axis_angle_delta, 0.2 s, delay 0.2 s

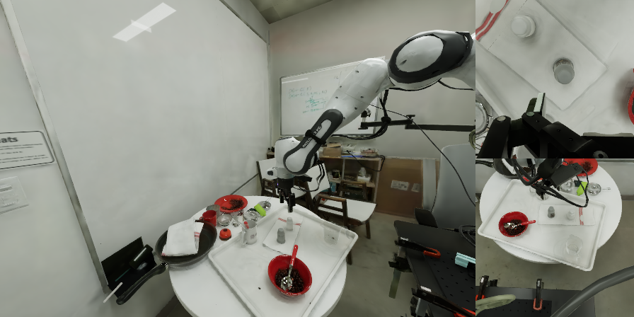R 608 -145 212, -1 0 -100, -66 75 1, 84. Camera 403 562 654, 53 -81 -24, -84 -53 -7

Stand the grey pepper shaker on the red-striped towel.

position: -0.1 0.0 0.3; rotation: -0.13 -0.93 -0.36 0.6
